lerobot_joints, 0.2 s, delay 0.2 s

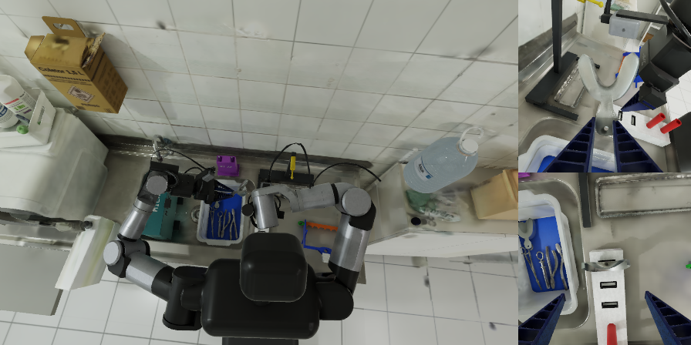R joints -113 -43 75 -118 -96 84 20, 290 -9 277, 24 0 -97, -12 -99 -3, 92. L joints -31 67 -7 -103 128 74 133, 348 118 351, 1 -92 -39, -95 -13 29, 21. Camera 53 12 1326, 37 0 -93, 2 -100 1
{"right_j1.pos": -113.0, "right_j2.pos": -43.4, "right_j3.pos": 75.2, "right_j4.pos": -118.0, "right_j5.pos": -95.7, "right_j6.pos": 83.7, "right_j7.pos": 19.7, "right_grip.pos": 89, "left_j1.pos": -31.4, "left_j2.pos": 66.7, "left_j3.pos": -6.7, "left_j4.pos": -103.3, "left_j5.pos": 128.3, "left_j6.pos": 74.3, "left_j7.pos": 133.3, "left_grip.pos": 21}

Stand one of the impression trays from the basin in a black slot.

{"right_j1.pos": -110.8, "right_j2.pos": -43.4, "right_j3.pos": 72.4, "right_j4.pos": -114.4, "right_j5.pos": -98.2, "right_j6.pos": 83.8, "right_j7.pos": 8.0, "right_grip.pos": 89, "left_j1.pos": -31.4, "left_j2.pos": 66.7, "left_j3.pos": -6.7, "left_j4.pos": -103.3, "left_j5.pos": 128.3, "left_j6.pos": 74.3, "left_j7.pos": 133.3, "left_grip.pos": 0}
